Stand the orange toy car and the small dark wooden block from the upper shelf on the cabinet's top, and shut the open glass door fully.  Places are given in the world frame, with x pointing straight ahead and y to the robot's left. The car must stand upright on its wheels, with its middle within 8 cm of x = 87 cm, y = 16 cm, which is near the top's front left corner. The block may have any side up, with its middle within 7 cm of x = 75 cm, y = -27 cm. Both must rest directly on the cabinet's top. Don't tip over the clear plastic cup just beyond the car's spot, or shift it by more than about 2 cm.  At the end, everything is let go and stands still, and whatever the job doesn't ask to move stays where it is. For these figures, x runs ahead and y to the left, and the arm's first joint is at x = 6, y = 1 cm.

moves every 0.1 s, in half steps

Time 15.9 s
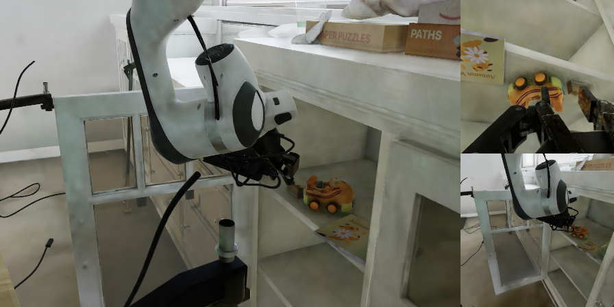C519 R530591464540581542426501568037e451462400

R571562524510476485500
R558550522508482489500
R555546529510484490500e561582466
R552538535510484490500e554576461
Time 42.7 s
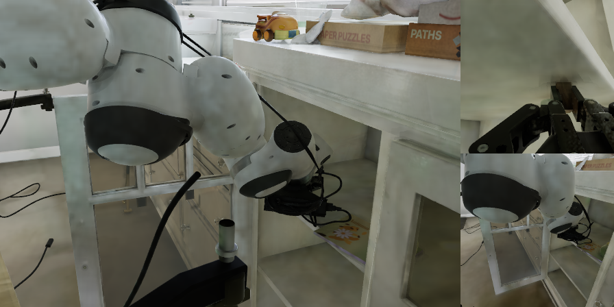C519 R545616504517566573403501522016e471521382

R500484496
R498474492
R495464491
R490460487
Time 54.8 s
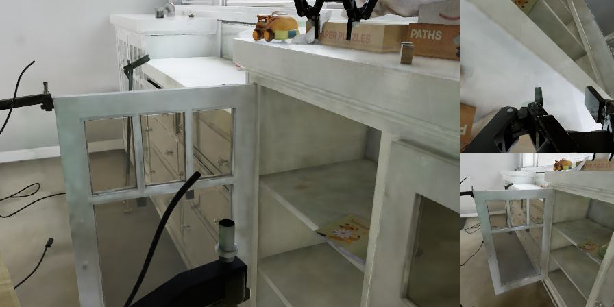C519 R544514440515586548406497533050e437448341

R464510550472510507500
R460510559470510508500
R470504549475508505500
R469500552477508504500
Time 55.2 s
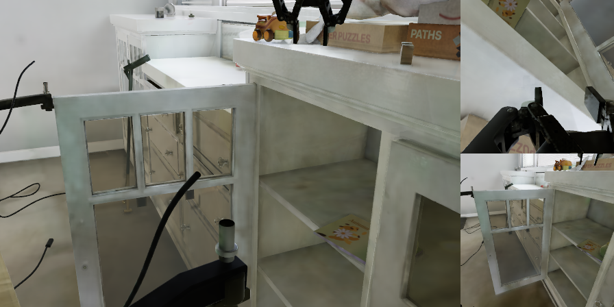C519 R537517449511591539406497535050e436444350

R468498550477510504500
R461500557475510505500
R473498545479510503500
R469498547480510502500
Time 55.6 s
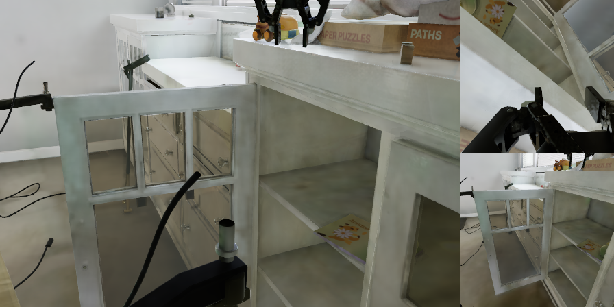C519 R530519458509595531407496537050e436441358

R466498549480512502500
R457502554479514503500
R469500543482512501500e492492555
R465500545483514498460
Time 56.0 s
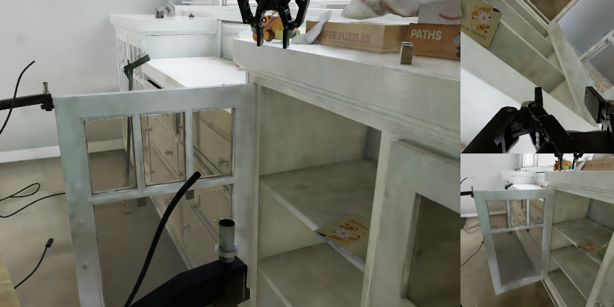C519 R522520466506597524409496541050e435440365

R461500545483516498460
R451502551484518500460
R461500540486514499462
R458500540487516498471
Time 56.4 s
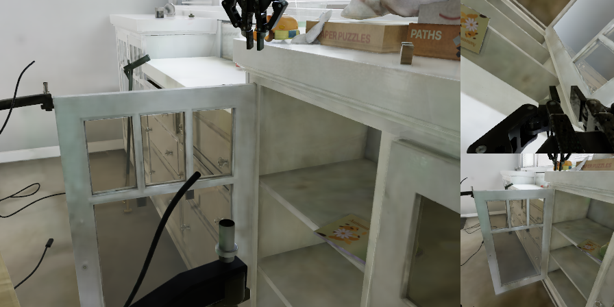C519 R513522475506598517412497547015e433439372

R455504539488518495480
R445508545488520495489
R455508534488516495500
R450510533490518494500
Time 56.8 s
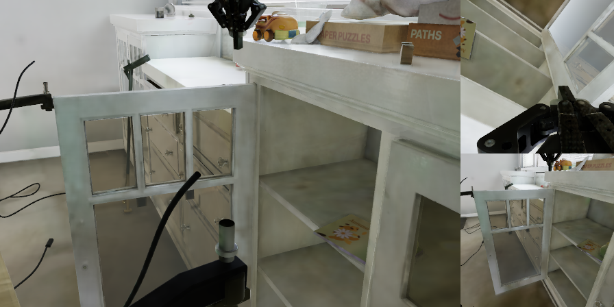C519 R504522483506599514415498553000e431438376

R445512533492522493500
R436516538493526492500
R450514530493520492500
R447514532497522490500
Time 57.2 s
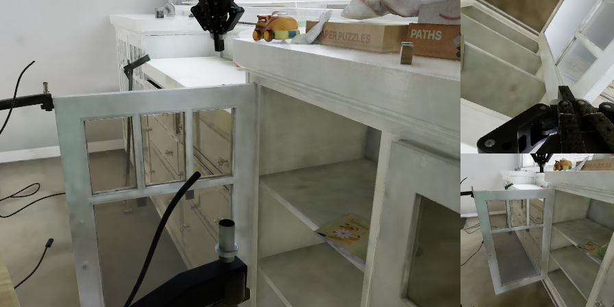C519 R494524488507599511421499561000e428437380

R445512533500524488500e446480530
R435516539502528487500e440478532
R446512530500524488500
R439510530500526488500
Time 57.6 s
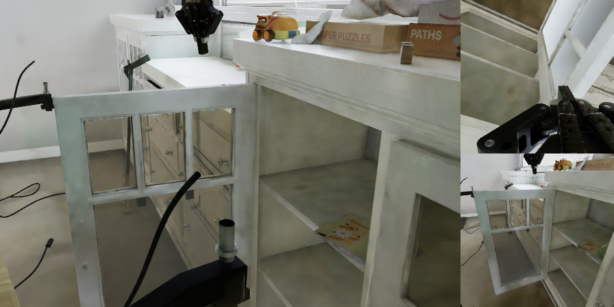C519 R485526494511599511428501569000e422435383

R435510532503528489500
R425512538506530490500
R439512530506524490500
R434512530506526490500
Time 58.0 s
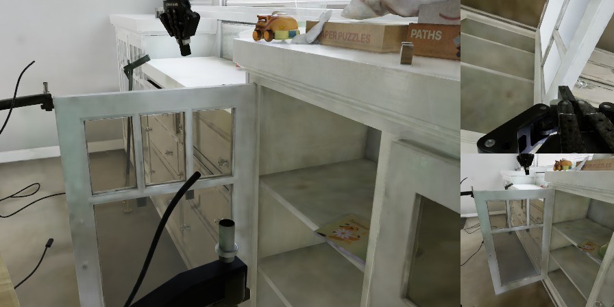C519 R475528499516598511437502578000e416433386

R432512534506528490500
R423514539508530489500
R438512533506524490500
R439516534505524488500
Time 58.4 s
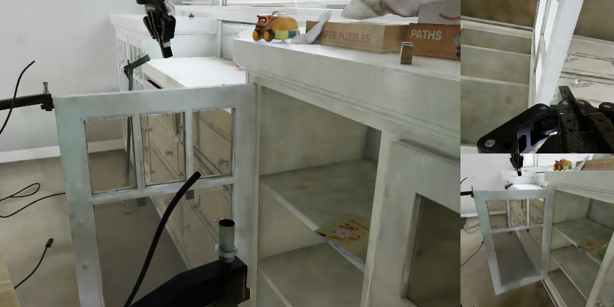C519 R465529503519598511447501585000e412432388

R439520534507524487500
R435522539508526489500
R435540539507522492500
R442554540508520493500
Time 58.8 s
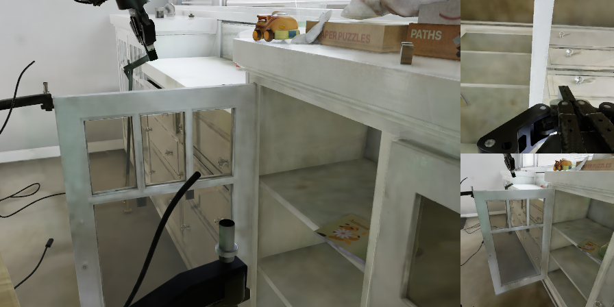C519 R454532507526596510459502591000e411432390

R459574532507514496500
R471588530504508500500
R482598526504504503500
R487602526505500504500
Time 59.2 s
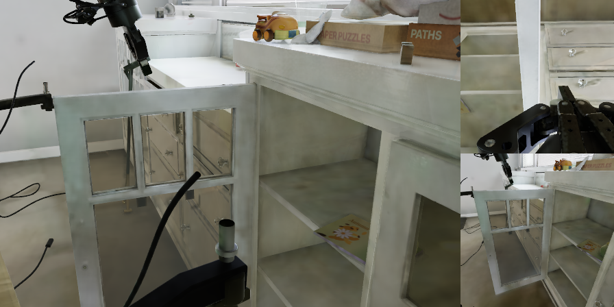C519 R451542509529595509464503593000e416435393

R489596518505500504500
R491586509505498504500
R495560496e519512513
R500538484504498500500e496498500
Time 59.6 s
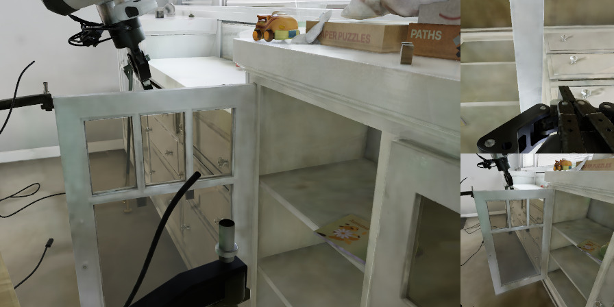C519 R452553508527596509464501593000e422438395

R505518472
R507508464504498495500
R511500455503498494500
R516498443502498492500
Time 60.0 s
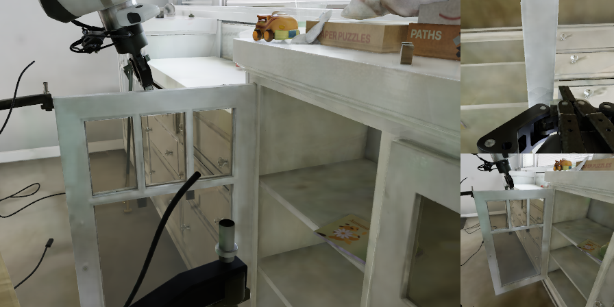C519 R454555504527596512465498594000e420436394

R530500423500498488500
R540500409499498487500
R536500418499498489500
R542500412498500488500
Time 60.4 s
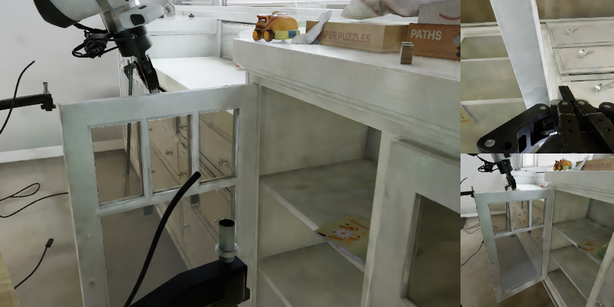C519 R460555495530594513465498594000e413433390

R547500412499500487500
R550500413501498486500
R535500432500498488500
R541502434500498488500
